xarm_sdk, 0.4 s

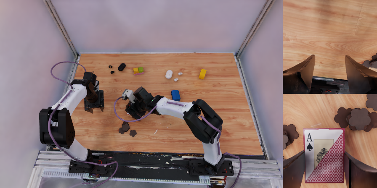R 290 75 50, 26 60 -75, 91 -41 -2, 65. L 287 288 83, 15 3 -99, 17 -99 -1, 52. Camera -144 -19 973, 51 6 -86, 2 -100 -5
right.set_servo_cartesian([290.0, 74.6, 49.5, -178.6, -41.0, 64.8])
right.set_gripper_position(601)
left.set_servo_cartesian([287.1, 287.7, 83.0, -179.6, -9.1, 9.4])
left.set_gripper_position(487)

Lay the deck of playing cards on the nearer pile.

right.set_servo_cartesian([235.4, 117.4, 72.5, -179.8, -45.3, 63.7])
right.set_gripper_position(481)
left.set_servo_cartesian([287.3, 287.7, 83.1, -179.6, -9.1, 9.4])
